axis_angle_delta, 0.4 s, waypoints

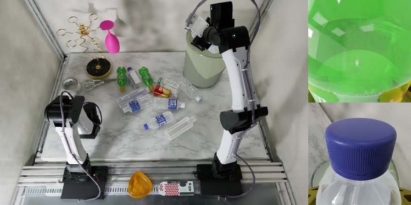R 469 -203 410, 78 15 -60, 58 -53 62, 57. L 298 443 47, 40 89 -21, 91 -42 -3, 56. Camera -164 -10 951, 50 0 -87, -1 -100 -1

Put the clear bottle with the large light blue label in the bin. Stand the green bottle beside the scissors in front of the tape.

right position: 8.0 -3.1 -2.0; rotation: 0.83 -0.39 -0.40 10.9; gripper: 1.7
left position: 0.0 -0.2 0.4; rotation: 0.32 -0.87 0.36 3.3; gripper: 1.5
